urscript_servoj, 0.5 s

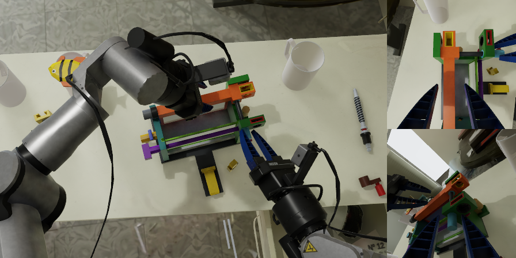R joints -20 -52 66 -108 74 37 72, 411 -85 137, 87 46 -20, 20 -68 -71, 38. L joints -65 36 -46 -72 77 69 124, 490 15 168, 14 -48 -87, -96 -29 0, 45. Camera 138 31 1125, 28 1 -96, 2 -100 0
servoj([-0.3479, -0.9126, 1.1596, -1.8782, 1.2844, 0.6464, 1.2603]) # right
rq_move(161) # right
servoj([-1.1360, 0.6293, -0.8101, -1.2622, 1.3496, 1.2006, 2.1666]) # left
rq_move(144) # left

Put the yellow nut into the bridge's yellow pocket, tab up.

servoj([-0.2831, -1.0100, 1.1860, -1.9686, 1.3370, 0.6562, 1.2237]) # right
rq_move(158) # right
rq_move(142) # left
